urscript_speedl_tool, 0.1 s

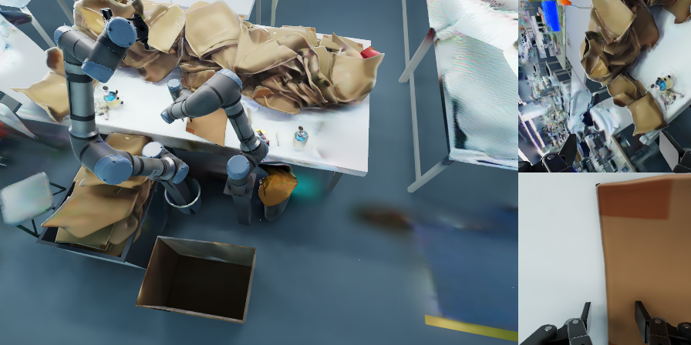R -458 1429 1099, 1 100 0, 100 -1 -5, 50. L -537 667 907, -51 52 68, 14 84 -53, 88. Camera 2162, 1 89 45, 100 -1 0

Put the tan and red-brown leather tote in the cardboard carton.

speedl(in_tool([0.002, -0.001, 0.003, 0.00, 0.00, 0.00]), a=5) # right
rq_move(229) # right
speedl(in_tool([0.000, 0.000, 0.000, 0.00, 0.00, 0.00]), a=5) # left
rq_move(0) # left
